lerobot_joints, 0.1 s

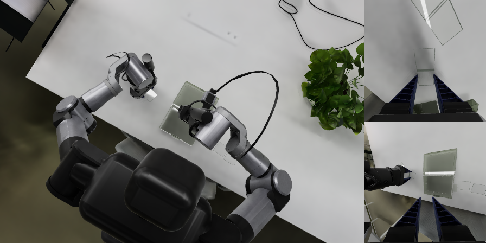R joints -59 -29 43 -117 -59 91 -8, 315 56 208, 17 41 -90, 0 -91 -42, 32. L joints -29 40 -22 -87 46 90 -7, 358 270 13, 1 0 -100, 95 -30 1, 44. Camera 108 -56 1491, 14 9 -99, 48 -88 -1
{"right_j1.pos": -58.8, "right_j2.pos": -29.0, "right_j3.pos": 43.3, "right_j4.pos": -116.6, "right_j5.pos": -59.2, "right_j6.pos": 90.9, "right_j7.pos": -7.7, "right_grip.pos": 31, "left_j1.pos": -28.6, "left_j2.pos": 39.5, "left_j3.pos": -22.0, "left_j4.pos": -86.8, "left_j5.pos": 45.5, "left_j6.pos": 90.0, "left_j7.pos": -6.8, "left_grip.pos": 42}

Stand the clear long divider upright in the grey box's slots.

{"right_j1.pos": -58.9, "right_j2.pos": -29.1, "right_j3.pos": 43.5, "right_j4.pos": -116.6, "right_j5.pos": -59.3, "right_j6.pos": 90.7, "right_j7.pos": -7.6, "right_grip.pos": 31, "left_j1.pos": -28.8, "left_j2.pos": 40.2, "left_j3.pos": -21.5, "left_j4.pos": -88.8, "left_j5.pos": 46.1, "left_j6.pos": 92.2, "left_j7.pos": -7.8, "left_grip.pos": 37}
